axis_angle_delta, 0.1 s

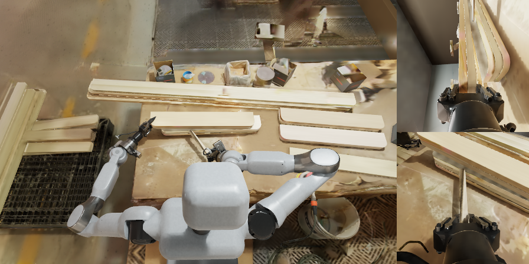R 401 -47 78, 47 33 -82, 57 -83 0, 21. L 605 261 112, 79 -61 -5, 0 7 -100, 38. Camera -83 0 1254, 47 0 -88, -1 -100 -1

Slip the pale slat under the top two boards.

right position: 2.5 2.4 -0.1; rotation: -0.02 -0.05 -1.00 9.5; gripper: 0.7
left gripper: 2.8
